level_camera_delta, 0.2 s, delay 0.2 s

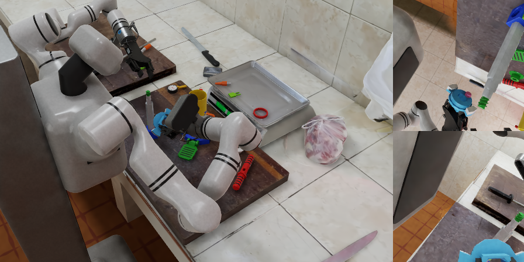R -86 780 873, -59 49 65, 48 -44 76, 32. L -162 749 1070, 44 28 -86, 71 48 52, 36. Camera 1010, 0 68 73, 100 0 0

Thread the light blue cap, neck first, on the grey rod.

R499463512532501521487 L521459472468487510501
